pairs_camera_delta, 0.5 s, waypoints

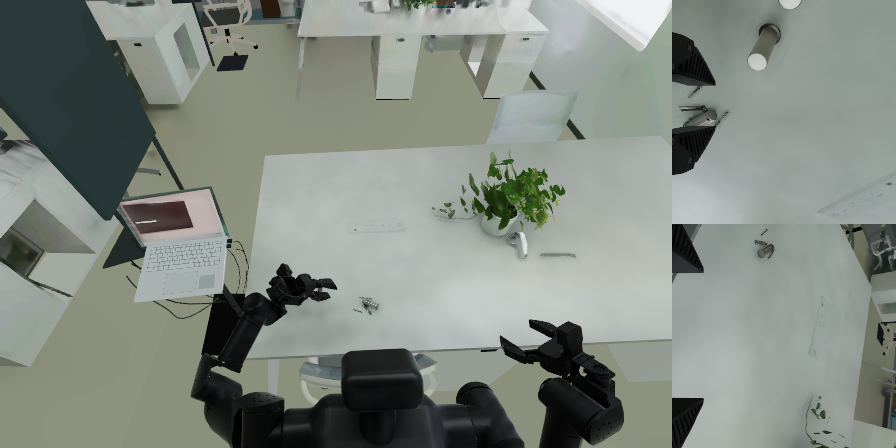R 526 314 975, -33 -18 93, 91 -34 25, 108. L -22 259 1253, 65 24 72, 58 -77 -27, 39. Camera 1234, -3 -64 -77

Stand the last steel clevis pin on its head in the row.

L: position x=+108 y=+20 z=+18 rotation rx=-36.1 ry=-6.3 rz=-7.1 grip=+1
